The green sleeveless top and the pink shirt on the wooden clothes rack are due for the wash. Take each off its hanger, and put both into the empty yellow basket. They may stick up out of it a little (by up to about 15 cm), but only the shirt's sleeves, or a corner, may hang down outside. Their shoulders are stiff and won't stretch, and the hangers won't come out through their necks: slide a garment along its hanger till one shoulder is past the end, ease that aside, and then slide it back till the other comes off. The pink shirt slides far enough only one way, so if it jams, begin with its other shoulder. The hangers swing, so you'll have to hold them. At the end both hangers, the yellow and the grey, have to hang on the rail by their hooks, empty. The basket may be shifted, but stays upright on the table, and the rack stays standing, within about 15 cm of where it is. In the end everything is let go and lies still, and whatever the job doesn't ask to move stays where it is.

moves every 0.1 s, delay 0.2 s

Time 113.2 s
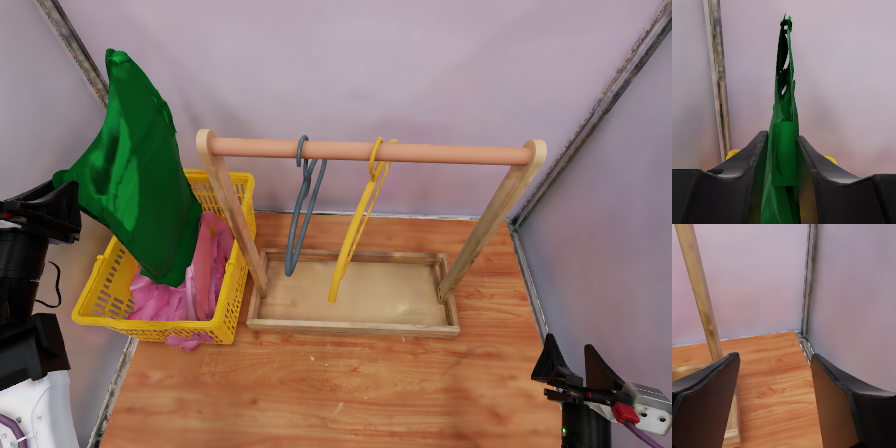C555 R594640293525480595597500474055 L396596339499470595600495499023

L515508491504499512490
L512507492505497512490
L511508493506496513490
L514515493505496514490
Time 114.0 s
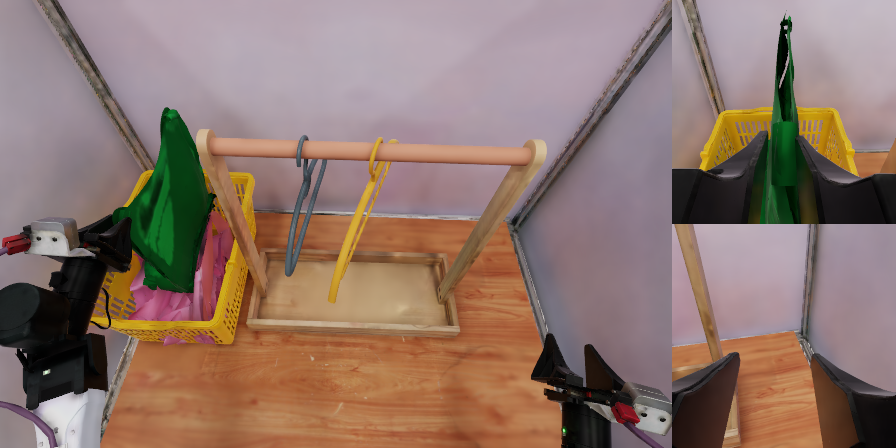C555 R594640293525480595597500474055 L406621339504482598600508498023

L519519495503495516490
L518520497502495517490
L517518497502495517490
L513520498501495516490
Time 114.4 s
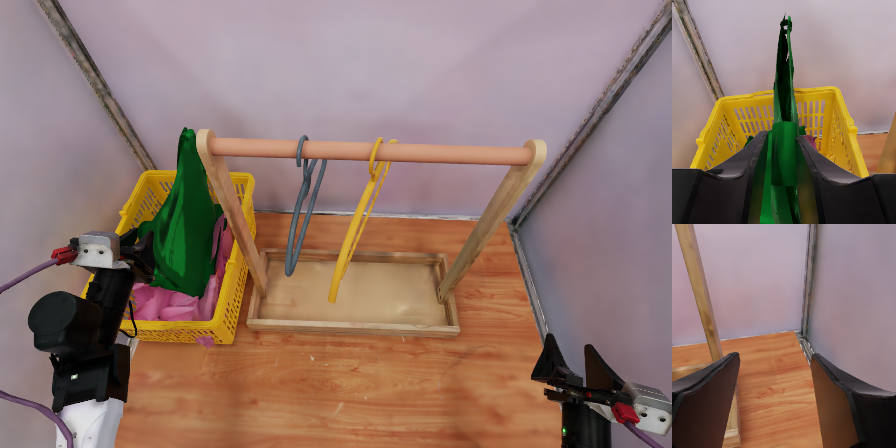C555 R594640293525480595597500474055 L414632339506487599598520497023

L510524499500495514490
L507530500497495512490
L502536503494495508490
L499535504493496506490
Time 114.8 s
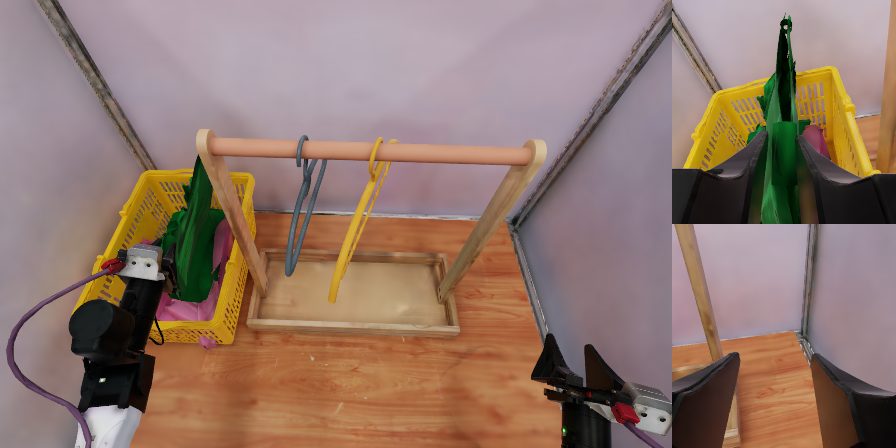C555 R594640293525480595597500474055 L419643339506492600595531497023

L497531505494497504490
L496521504496497503490
L496518504497498502490
L496516503497498502490
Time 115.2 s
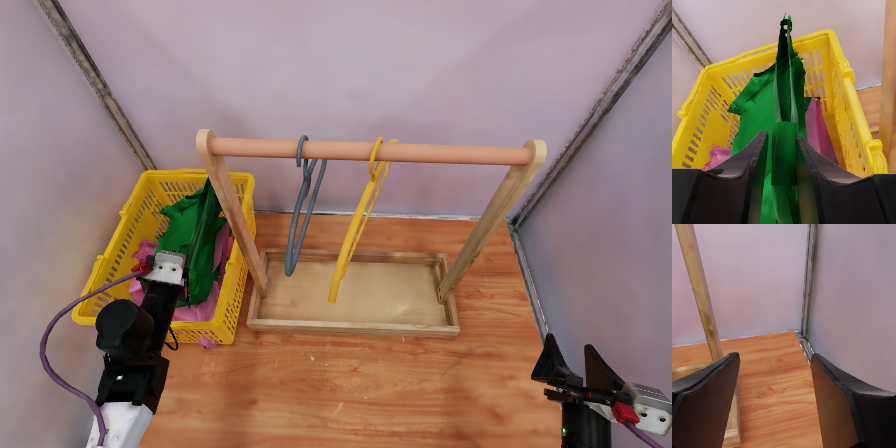C555 R594640293525480595597500474055 L420653341504500600594533496023

L495517503497498502490
L495518503496498501490
L495516502496498501490
L495514502497498501490
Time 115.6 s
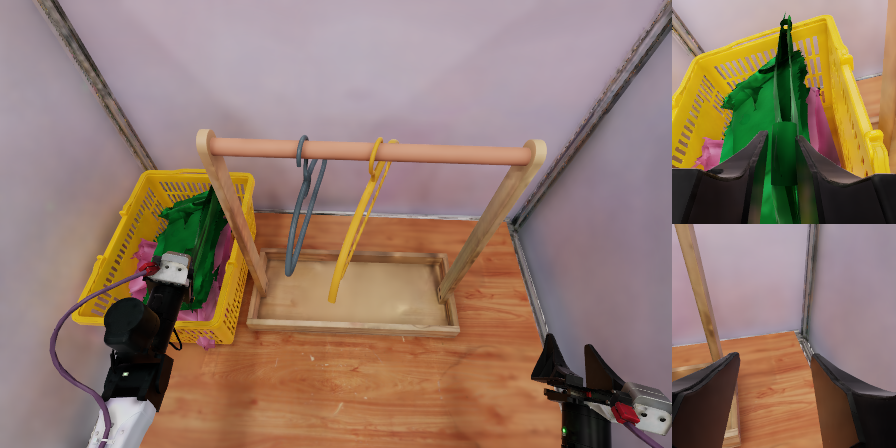C555 R594640293525480595597500474055 L420657341504503600594533495023

L495514501497498501490
L495515501497498501490
L495514501497498501490
L495511501497498501490
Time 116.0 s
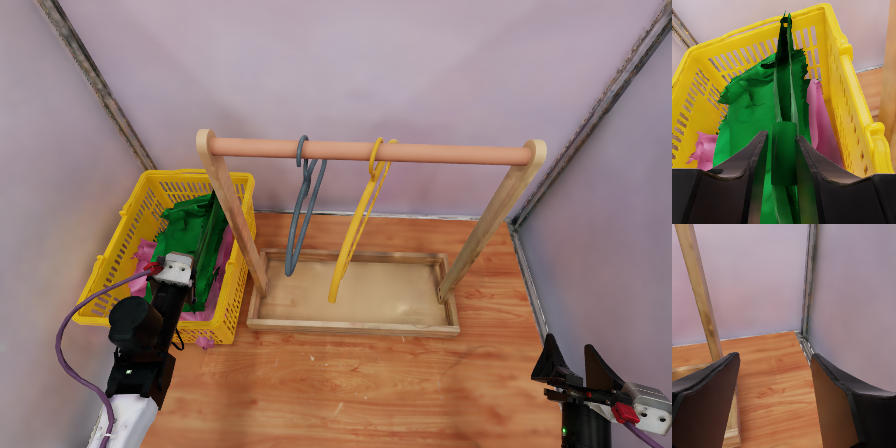C555 R594640293525480595597500474055 L420660342504505600594533494023

L495508501
L495505500
L495504499
L495503499
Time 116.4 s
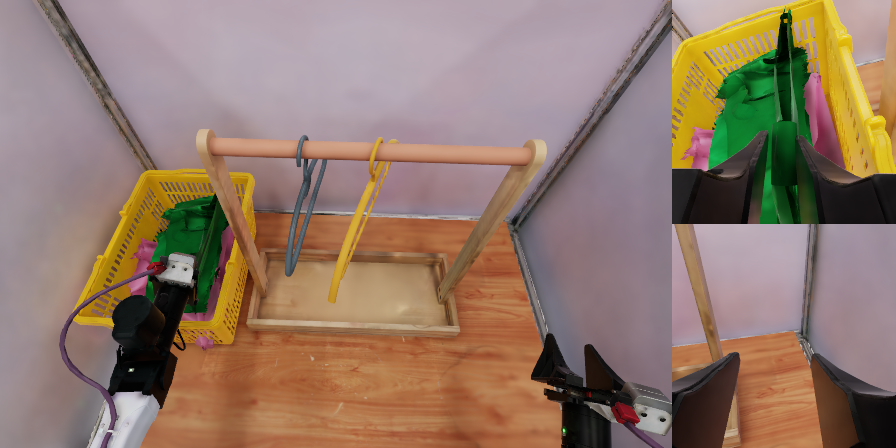C555 R594640293525480595597500474055 L420662342504507600594532494023

L495503499
L495503499
L496503499
L497503499
L498502500
L498501500
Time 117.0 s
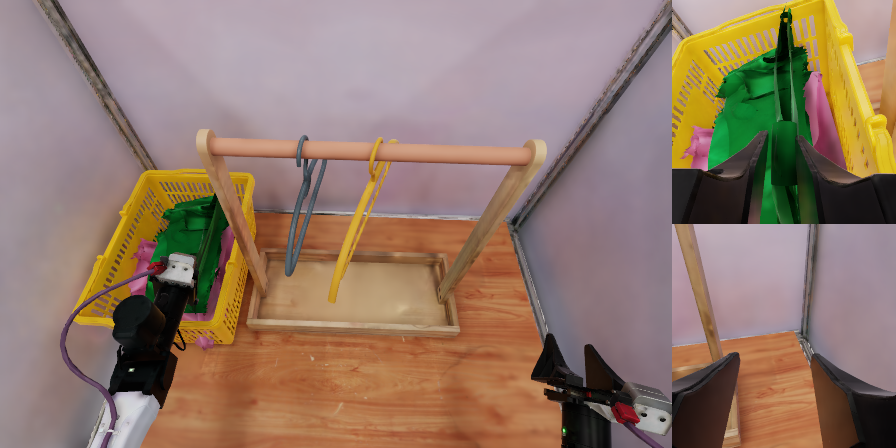C555 R594640293525480595597500474055 L419662342504507600594533494023

hold
hold
hold
hold
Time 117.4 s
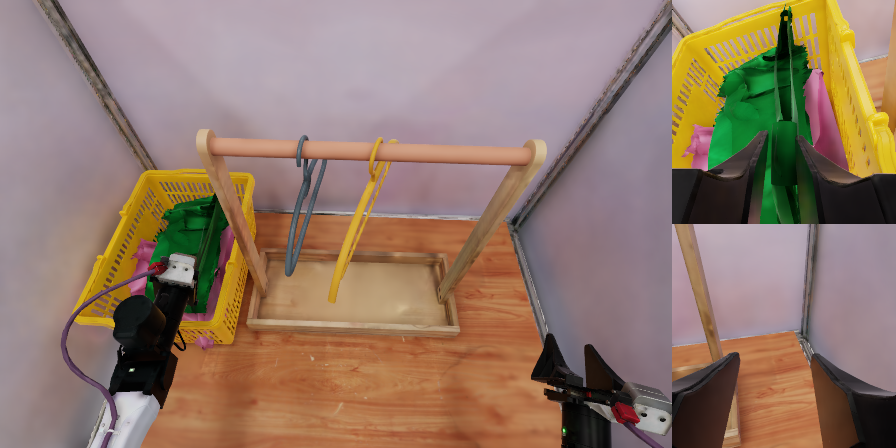C555 R594640293525480595597500474055 L419663342503508600594533494023

hold
hold
hold
L500499500501500500534
L499499500501500500534
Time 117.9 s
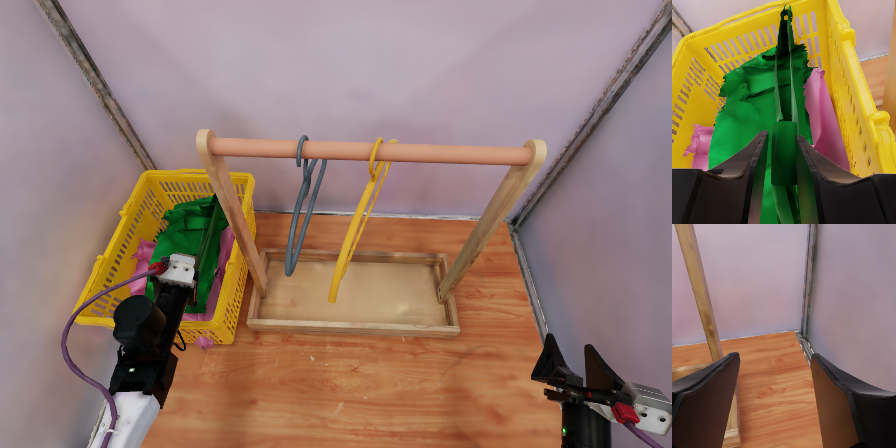C555 R594640293525480595597500474055 L419663342503508600594533494023

L500499500501500500532
L502497501
L503489490
L503481478
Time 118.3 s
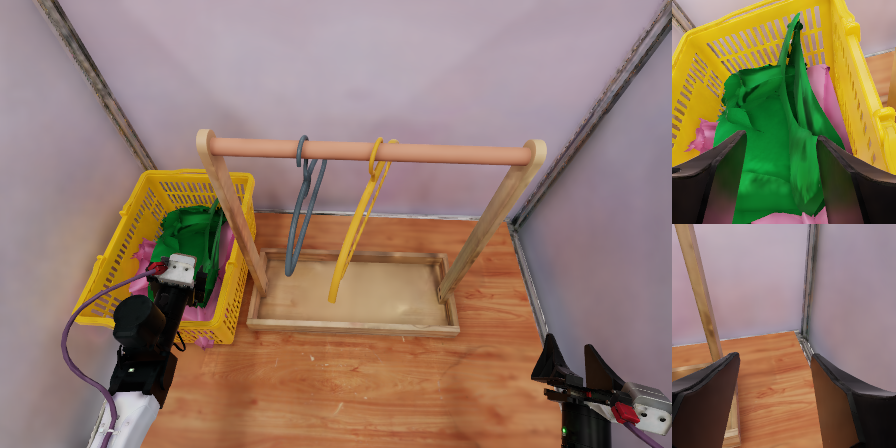C555 R594640293525480595597500474055 L418663342502509600594534495056

L503471463
L502462451503501498500
L503458446502501494500
L505458445501502490500
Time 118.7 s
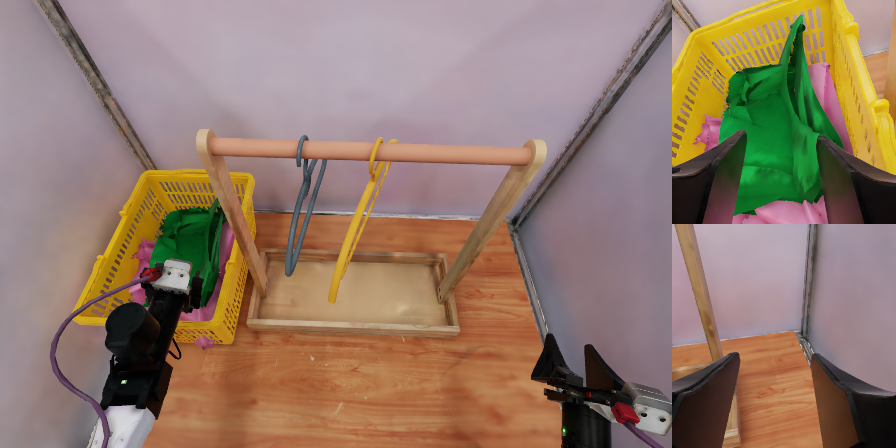C555 R594640293525480595597500474055 L418658334501507600594534497056

L508453445502503483500
L511450444503503476500
L513450443504504472500
L515451442504505469500
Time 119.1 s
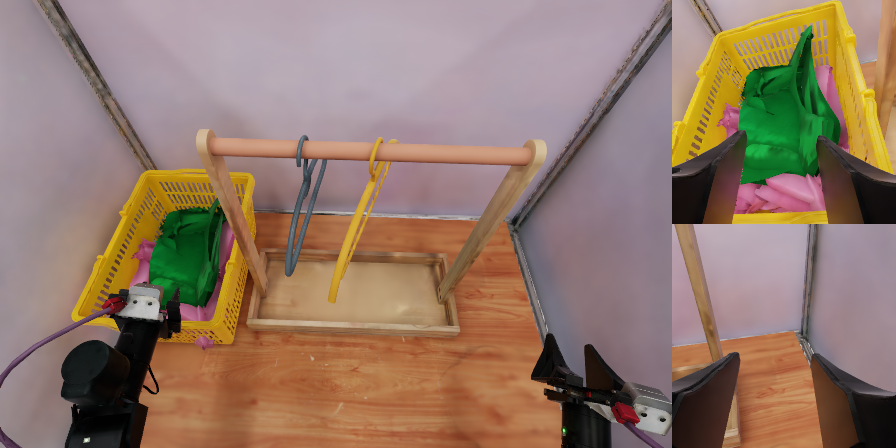C555 R594640293525480595597500474055 L416642314498502600597524501056

L515467460502506476500
L517485477499507483500
L519498492498508489500
L517500497498508492500
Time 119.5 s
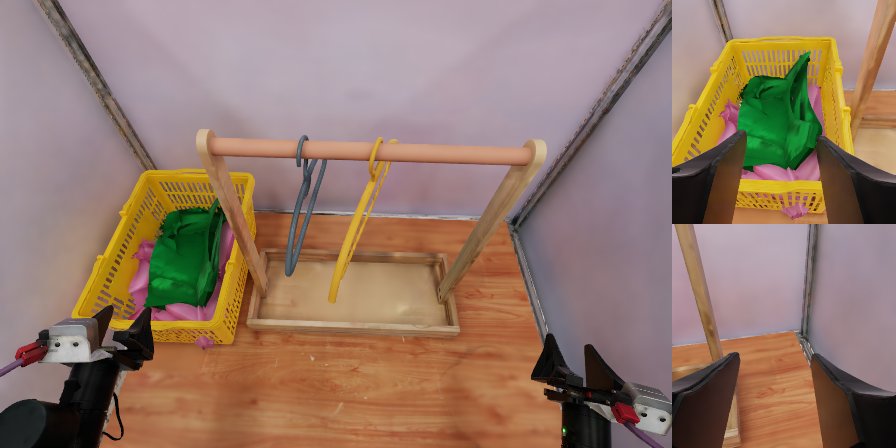C555 R594640293525480595597500474055 L415633303496499600600505504056

L514494497501506495500
L512491497502505496500
L509490498502504498500
L506489498502503499500
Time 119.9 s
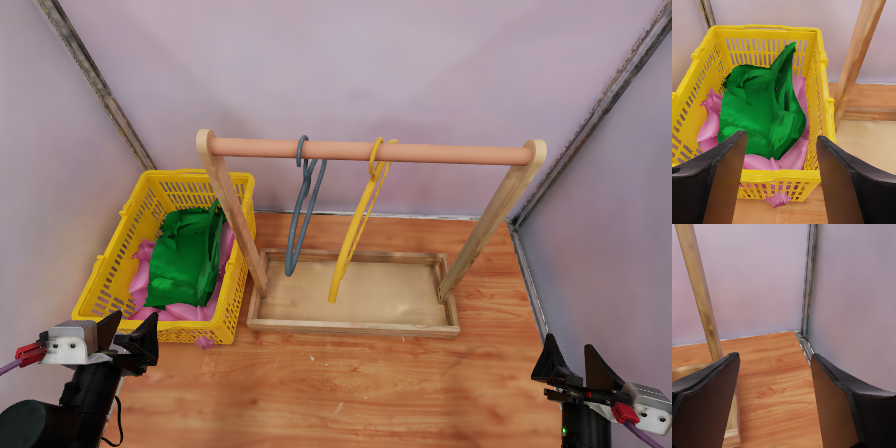C555 R594640293525480595597500474055 L418634302500502600600500500056

L503491498
L500496500
L498501501
L497502502
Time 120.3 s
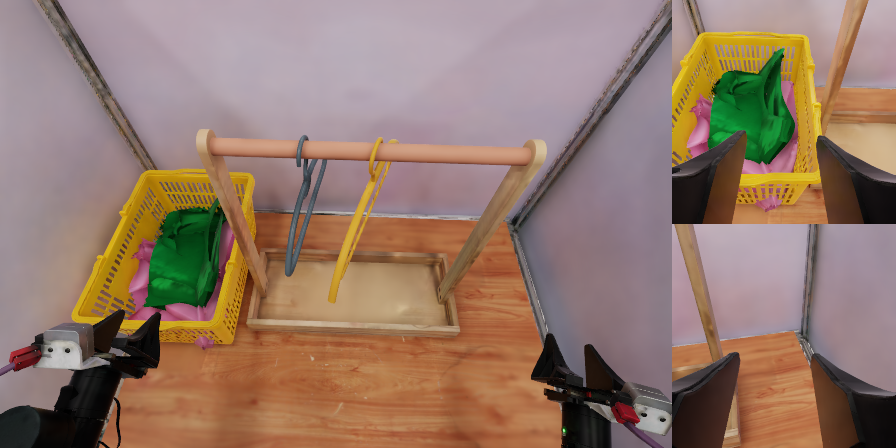C555 R594640293525480595597500474055 L420631301503499600600500497056

L498502502
L498502501
L498501500
L497501500
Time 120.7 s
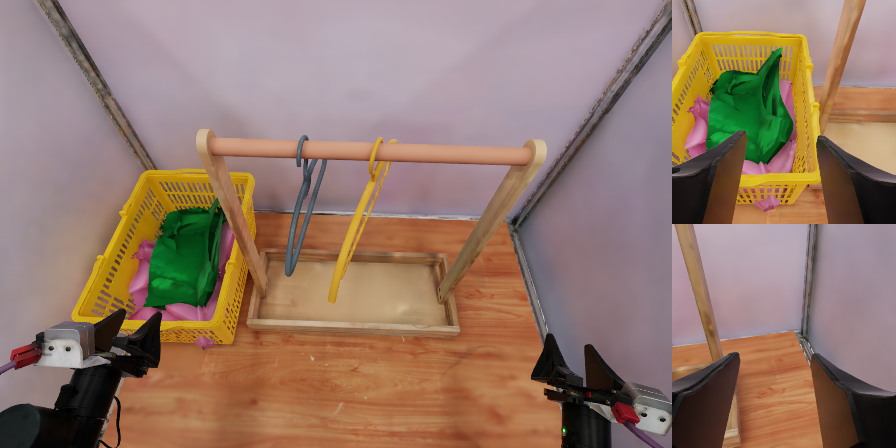C555 R594640293525480595597500474055 L420632302504500600600499496056

hold
hold
hold
hold
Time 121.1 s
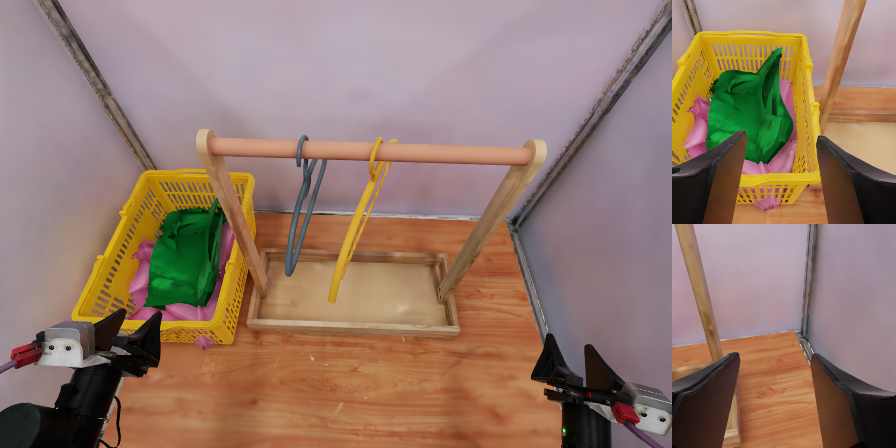C555 R594640293525480595597500474055 L420632302504500600600499496056

hold
hold
hold
hold
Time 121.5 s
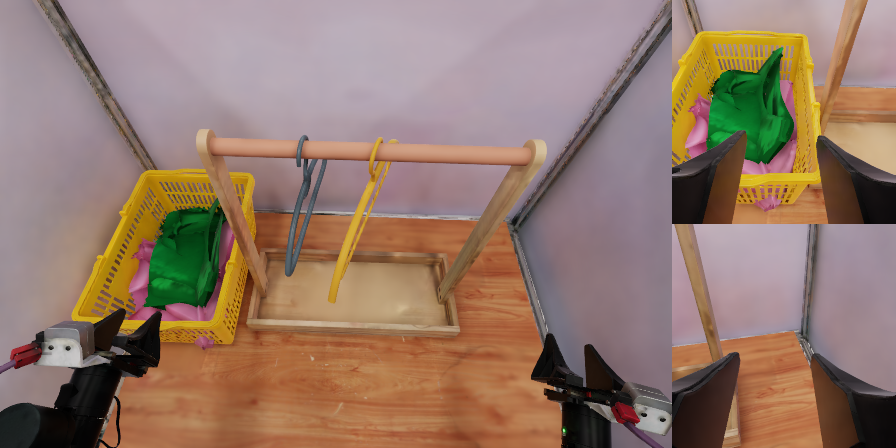C555 R594640293525480595597500474055 L420632302503500600600499497056

hold
hold
hold
hold
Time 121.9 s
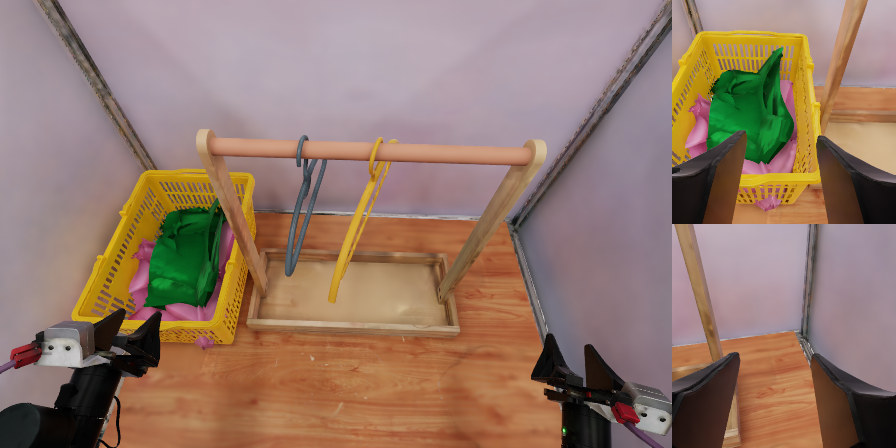C555 R594640293525480595597500474055 L420632302503500600600499497056

done
